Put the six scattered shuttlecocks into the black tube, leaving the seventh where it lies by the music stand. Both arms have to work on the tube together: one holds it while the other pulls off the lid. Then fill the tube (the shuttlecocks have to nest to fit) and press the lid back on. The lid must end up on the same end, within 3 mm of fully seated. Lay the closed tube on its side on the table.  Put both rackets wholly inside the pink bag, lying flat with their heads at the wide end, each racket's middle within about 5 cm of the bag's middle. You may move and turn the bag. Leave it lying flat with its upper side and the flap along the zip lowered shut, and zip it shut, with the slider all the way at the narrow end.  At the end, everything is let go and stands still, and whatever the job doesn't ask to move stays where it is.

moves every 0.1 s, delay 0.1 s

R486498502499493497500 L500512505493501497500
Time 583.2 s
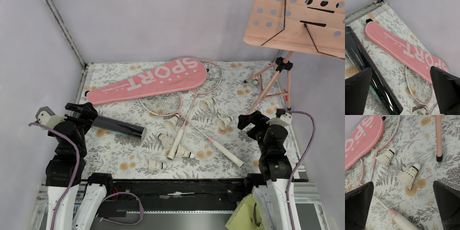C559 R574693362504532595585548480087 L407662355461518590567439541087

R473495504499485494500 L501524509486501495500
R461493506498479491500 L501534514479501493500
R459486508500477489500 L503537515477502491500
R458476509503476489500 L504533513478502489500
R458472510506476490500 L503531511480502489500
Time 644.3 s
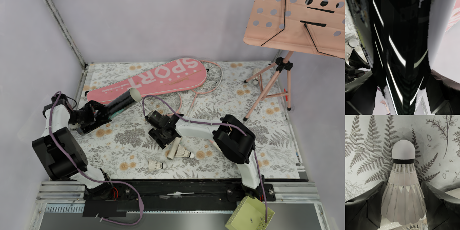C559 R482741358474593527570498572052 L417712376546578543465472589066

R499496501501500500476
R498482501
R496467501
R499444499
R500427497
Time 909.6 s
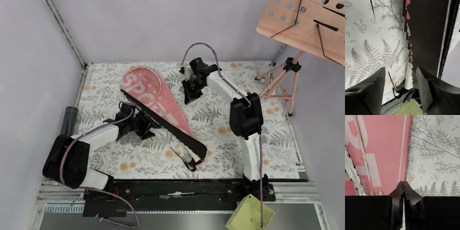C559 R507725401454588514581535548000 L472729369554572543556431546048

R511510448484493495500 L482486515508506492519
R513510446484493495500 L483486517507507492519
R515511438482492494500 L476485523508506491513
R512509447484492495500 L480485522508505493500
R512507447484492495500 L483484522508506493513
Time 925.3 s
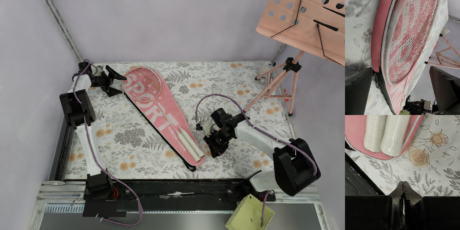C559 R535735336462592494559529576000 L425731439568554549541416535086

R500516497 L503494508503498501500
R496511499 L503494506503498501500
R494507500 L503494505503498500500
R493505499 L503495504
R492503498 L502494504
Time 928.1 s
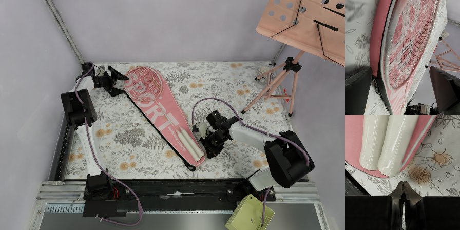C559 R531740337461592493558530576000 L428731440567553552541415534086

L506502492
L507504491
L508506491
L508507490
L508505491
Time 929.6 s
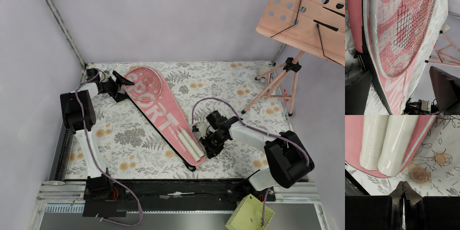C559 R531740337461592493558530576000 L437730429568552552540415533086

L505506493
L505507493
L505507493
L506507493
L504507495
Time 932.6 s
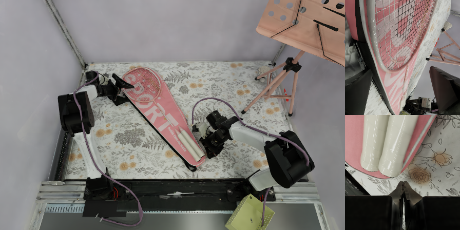C559 R531740337461592493558530576000 L435729425566554552541416535086

L477492531501503500500
L480496527499503499500
L481496523499503498500
L485494516500503497500
L494496511500503497500
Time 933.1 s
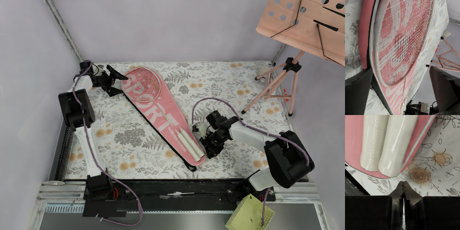C559 R531740337461592493558530576000 L426728438565555552544417534086

L501499508501503496500
L504497506502503496500
L507498505502503497500
L509497505503502497500
L508495505504502497500
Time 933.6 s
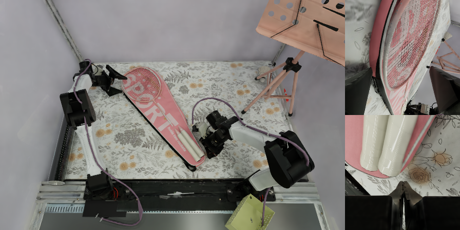C559 R531740337461592493558530576000 L424731440565557551543418537086

L509496505504502497500
L510498503503502497500
L510497503503502497500
L511497503503502497500
L512497502503502497500
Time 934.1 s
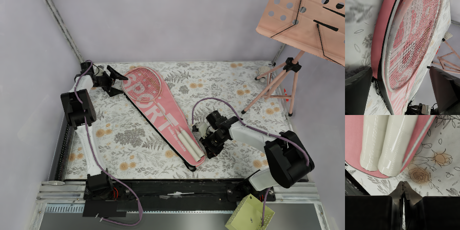C559 R531740337461592493558530576000 L426732440565556551543417536086

L512497502503502497500
L511498501502502498500
L510498500
L510498500
L509498500
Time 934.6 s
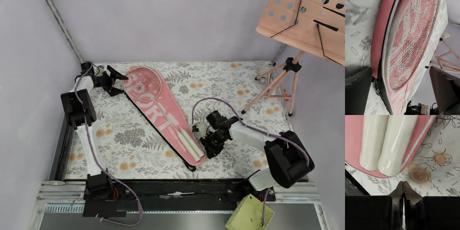C559 R531740337461592493558530576000 L426732441566554552541416534086

L510498500
L509498500
L506498499
L502498499
L498498499
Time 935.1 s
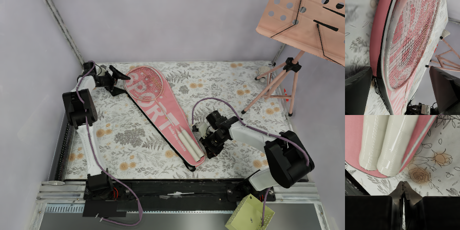C559 R531740337461592493558530576000 L429732441567553551542415533086

L498498499
L498498499
L498498499
L498498499
L498498499
L498499499
L498499499
L498499499
L501499497
L503499495
L505500494
L504500495
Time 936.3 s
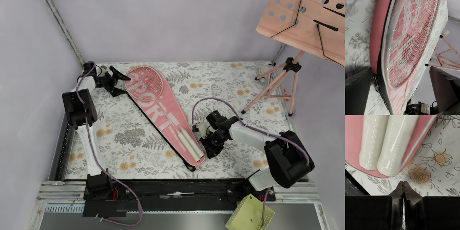C559 R531740337461592493558530576000 L430732439568553550541415534086

L505500497
L505501497
L506501498
L507501498
L508501498
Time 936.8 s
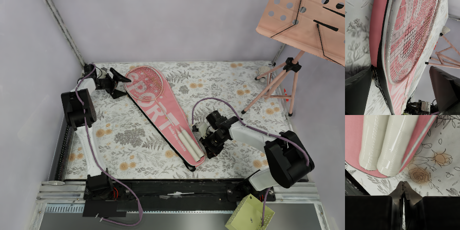C559 R531740337461592493558530576000 L431732436568553550541415533086

L509501497
L509501497
L509501497
L508501498
L508501498
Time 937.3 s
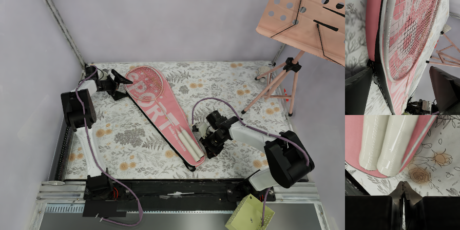C559 R531740337461592493558530576000 L433732433568553550541415533086

L508501497
L509501496
L508501498
L507501500
L506501502
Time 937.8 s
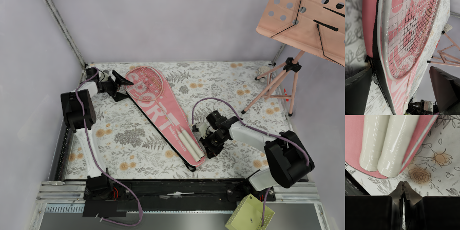C559 R531740337461592493558530576000 L434732432568553551542415532086

L505501502
L506501502
L506501502
L505501502
L503501501
hold
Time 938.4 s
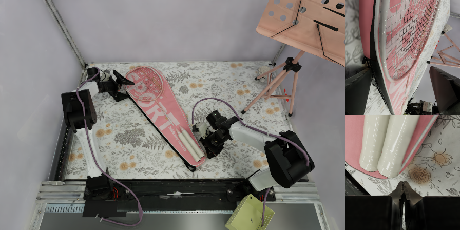C559 R531740337461592493558530576000 L436732432568553551542415533086

hold
hold
hold
L502501497
L505501494
L508501492
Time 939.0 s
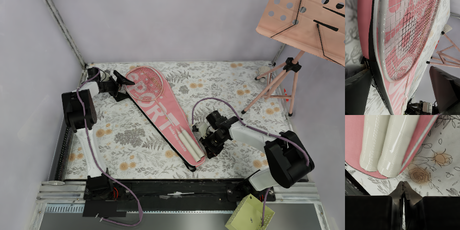C559 R531740337461592493558530576000 L436732432567553552542415533086

L511501490
L512501489
L512501489
L512501489
L511501488
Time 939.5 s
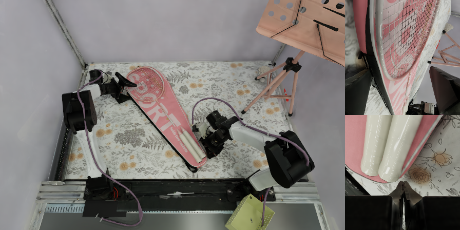C559 R531740337461592493558530576000 L439732429567553553542415532085

L511501487
L511501487
L511501487
L511501487
L511501486
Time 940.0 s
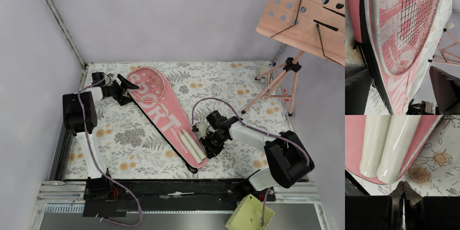C559 R531740337461592493558530576000 L442732425566553553542415532085

L511501486
L511501487
L511501487
L511501487
L511501486
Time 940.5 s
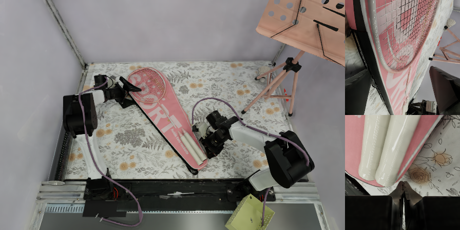C559 R531740337461592493558530576000 L446732421566553553542415532085

L511501487
L511501487
L510501487
L510501487
L510501487
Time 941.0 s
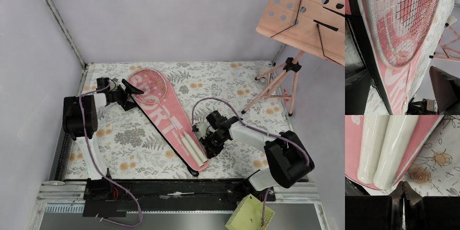C559 R531740337461592493558530576000 L449732416566553553542415532085

L509501488
L508501490
L508501490
L507501491
L508501490
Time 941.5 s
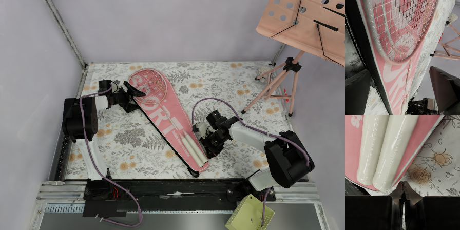C559 R531740337461592493558530576000 L452732414566553553542415532085

L506501492
L504501494
L502501496
L502501497
L502501497
L502501497
L501501497
L501501497
L501501497
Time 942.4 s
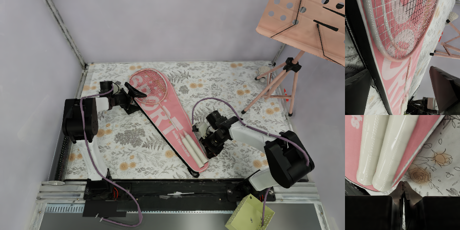C559 R531740337461592493558530576000 L453732412567553552542415532086

L501501498
hold
hold
hold
hold
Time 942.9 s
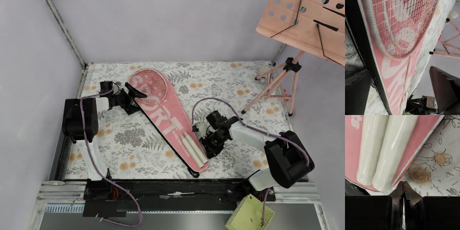C559 R531740337461592493558530576000 L454732411567553551542415533086

hold
R503488501
R505476503
R504467500499500503500
R501462498498501506500
R495471486495503511500
R489481476492503515500
R489489477491503513500
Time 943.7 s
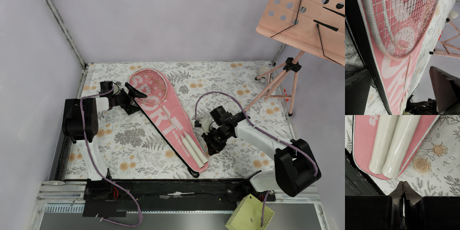C559 R531730337456589495557532575000 L454732411567553551542415533086

R491501480491503510500
R492509487493503507500
R494514492495502505500
R495513496496502504500
R495511499498501503500
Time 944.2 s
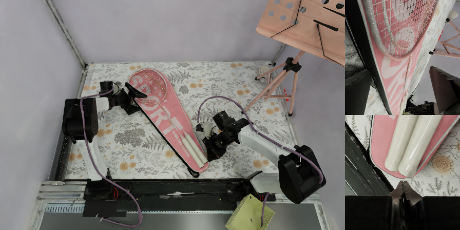C559 R529731331448585491555542572000 L454732411567553551542415533086

R496508500498501502500
R497510498497501502500
R498511498496501501500
R498513497496501501500
R499513497496501501500
